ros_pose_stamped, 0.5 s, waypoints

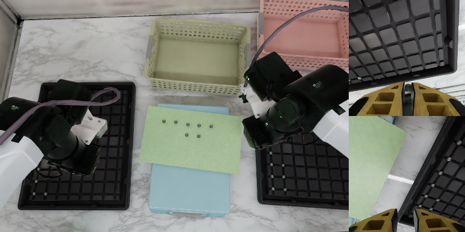R 274 -160 141, 0 0 -100, 33 -94 -1, 18. L 222 244 125, -12 3 -99, -31 -95 1, 7. Camera 145 32 694, 32 0 -95, -3 -100 -1
right_pose: {position: {x: 0.2740, y: -0.1600, z: 0.1405}, orientation: {x: -0.986, y: -0.166, z: 0.001, w: 0.002}}
right_gripper: {position: 0.0178}
left_pose: {position: {x: 0.2217, y: 0.2442, z: 0.1249}, orientation: {x: -0.985, y: 0.158, z: 0.063, w: 0.006}}
left_gripper: {position: 0.0069}

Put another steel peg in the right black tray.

right_pose: {position: {x: 0.3167, y: -0.0774, z: 0.1340}, orientation: {x: -0.961, y: -0.278, z: 0.006, w: 0.000}}
right_gripper: {position: 0.0180}
left_pose: {position: {x: 0.2024, y: 0.3597, z: 0.0776}, orientation: {x: -0.998, y: 0.064, z: -0.001, w: 0.001}}
left_gripper: {position: 0.0023}
